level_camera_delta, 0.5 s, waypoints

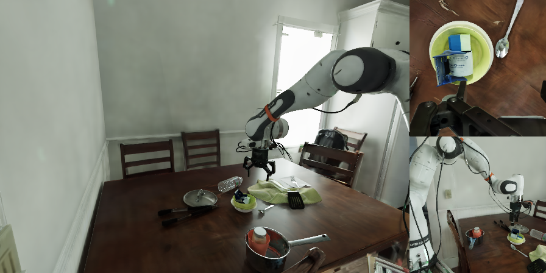R 272 416 910, 0 100 -1, 86 -1 -51, 89. Camera 598, 1 22 98, 100 -2 0

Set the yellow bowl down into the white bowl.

done
